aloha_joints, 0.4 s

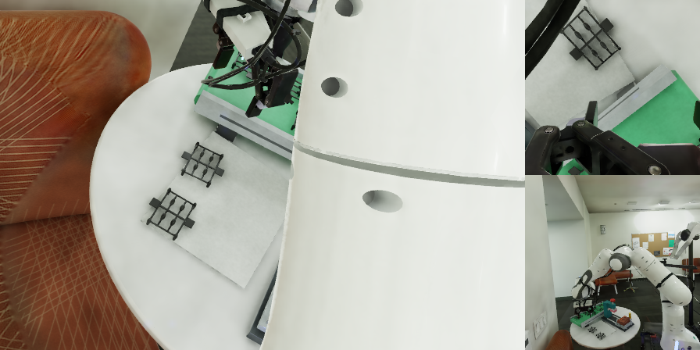R joints 1 42 -26 -101 22 137 40, 608 -255 87, -2 -2 -100, 97 24 -2, 88. Camera 0 197 702, 52 -50 -69, -30 -86 40
[0.014, 0.733, -0.450, -1.756, 0.375, 2.399, 0.699, 1.00]

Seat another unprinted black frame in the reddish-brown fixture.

[0.174, 0.564, -0.522, -2.124, 0.473, 2.573, 1.033, 1.00]
